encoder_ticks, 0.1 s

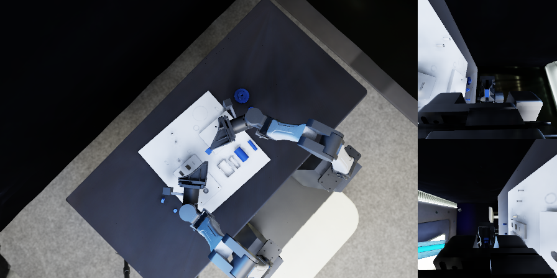R joints 15 125 63 61 -48 90, 437 29 145, 46 89 -2, -2 -1 -100, 6. L joints 1 116 47 67 56 -90, 417 94 146, 58 -82 -2, 3 0 100, 31. Camera 402 99 1428, 5 -6 -100, -75 -66 0
2219,3467,2764,2738,1504,3069,6,2065,3373,2586,2814,2687,1021,31

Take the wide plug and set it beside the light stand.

2220,3466,2762,2739,1504,3067,5,2062,3377,2595,2811,2685,1022,32
